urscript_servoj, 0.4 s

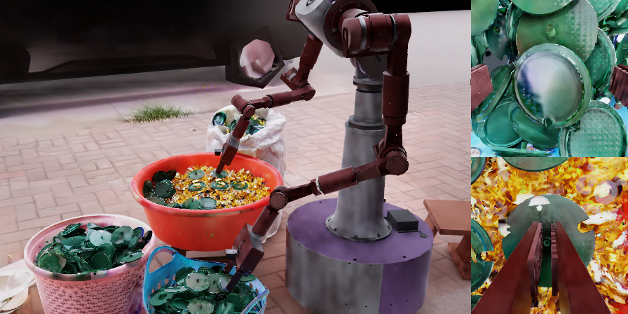R joints 147 -65 -123 -93 6 73 44, 381 -311 439, 41 -15 -90, -18 -98 8, 5. L joints 49 92 -78 -73 13 40 -19, 403 373 346, 50 -1 -87, -1 -100 0, 92. Camera 541 1834 1284, -10 -93 -34, -99 11 0
servoj([2.5629, -1.1369, -2.1523, -1.6272, 0.1026, 1.2736, 0.7634]) # right
rq_move(240) # right
servoj([0.8499, 1.6118, -1.3556, -1.2683, 0.2335, 0.6971, -0.3326]) # left
rq_move(0) # left

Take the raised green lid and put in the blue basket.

servoj([2.5556, -1.1147, -2.1154, -1.6841, 0.1847, 1.2889, 0.7395]) # right
rq_move(255) # right
servoj([0.8665, 1.5901, -1.3445, -1.3616, 0.1295, 0.7569, -0.2964]) # left
